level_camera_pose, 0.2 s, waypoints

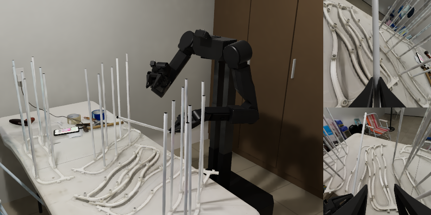R -60 533 1799, -38 46 -80, -89 4 45, 42. L 51 757 1697, -88 37 -31, -47 -53 71, 10. Camera 921, 0 34 94, 100 0 0
R485633700462546420411504545042 L513689674412537469453447571010

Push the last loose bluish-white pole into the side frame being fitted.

R485633700461545420411504546042 L505689682404514476472449581000
